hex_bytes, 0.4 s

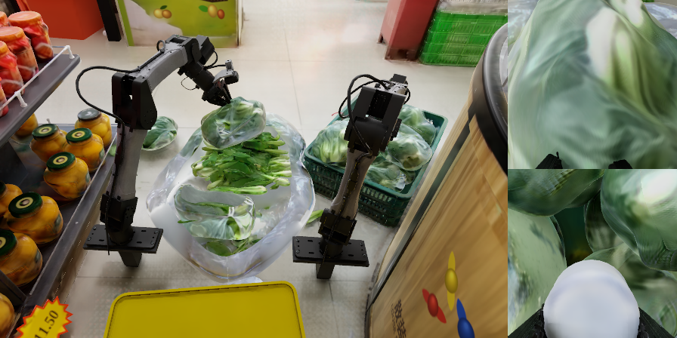R 438 654 880, 22 91 36, 89 -3 -46, 42. L -73 561 932, 67 74 -5, -5 -2 -100, 19. Camera 917, 1 67 74, 100 -1 0

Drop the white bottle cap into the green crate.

7DE8188A77FE80882BAC2800800800800800800EE0
